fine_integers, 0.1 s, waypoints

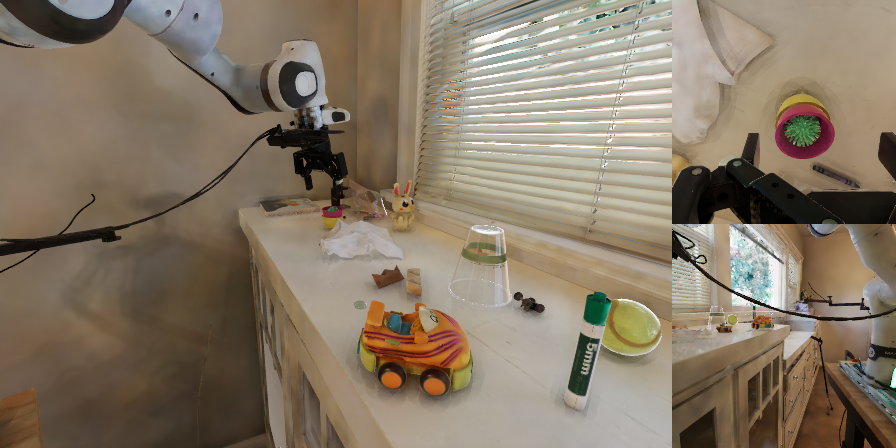R 751 179 108, 22 6 -97, -21 98 1, 88. Camera 194 -461 263, 66 70 -28, 73 -69 -1
75126,17948,10756,-3002,29039,517,8784

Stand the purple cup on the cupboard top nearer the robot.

77151,18155,11138,-3217,29059,235,8784
